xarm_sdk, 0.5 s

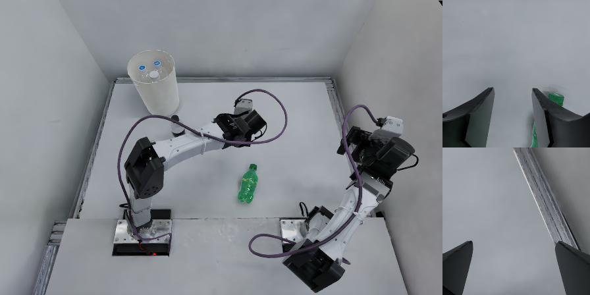R 232 -429 264, 88 -26 -39, -30 -95 -5, 88. L 309 -41 176, 67 -6 -74, -11 -99 -2, 42. Camera -160 18 956, 48 0 -88, 0 -100 0
right.set_servo_cartesian([231.8, -429.3, 263.7, -172.4, -66.5, -24.7])
right.set_gripper_position(849)
left.set_servo_cartesian([309.4, -40.8, 176.3, -178.8, -42.2, -6.9])
left.set_gripper_position(411)

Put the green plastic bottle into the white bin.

right.set_servo_cartesian([231.7, -429.4, 263.5, -172.5, -66.5, -24.5])
right.set_gripper_position(850)
left.set_servo_cartesian([247.4, -85.3, 116.0, -180.5, -33.4, -13.3])
